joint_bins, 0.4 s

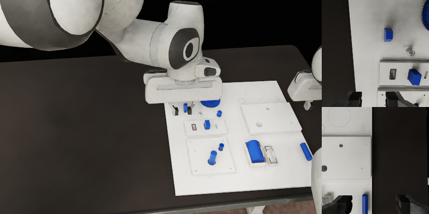R joints -105 19 70 -147 -36 148 43, 381 -472 125, -1 0 -100, -5 -100 0, 51. L joints -20 36 -19 -108 2 128 10, 444 -123 79, -30 1 -95, -4 -100 0, 27. Camera -98 27 708, 66 -11 -74, -14 -99 2

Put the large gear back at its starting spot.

165 135 111 134 118 129 156 169 136 102 132 92 129 152 137 90
